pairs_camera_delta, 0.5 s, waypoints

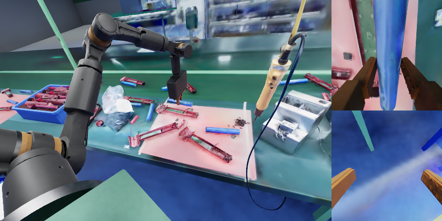R 760 549 401, 60 25 76, 66 38 -65, 72. L 73 -50 842, 14 78 61, 47 -60 65, 26. Base. Head 46 42. Camera 554, -15 -77 -61

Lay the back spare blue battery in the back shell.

R: position x=+0 y=+0 z=+0 | L: position x=-7 y=+13 z=-8 grip=-5 | head pan=-0.2 tilt=+0.1
